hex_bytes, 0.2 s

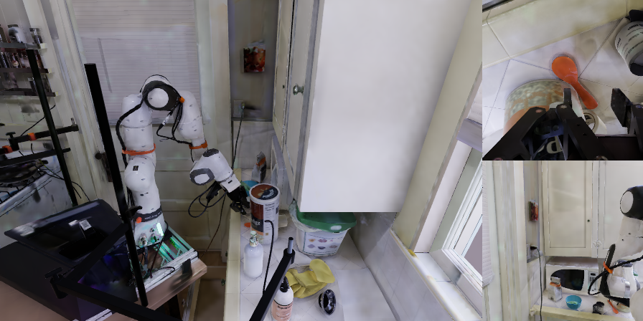R 20 803 1047, 45 89 2, 31 -17 94, 46. Camera 892, 0 46 89, 100 0 0

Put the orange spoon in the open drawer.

8327DA8618307F47437C2
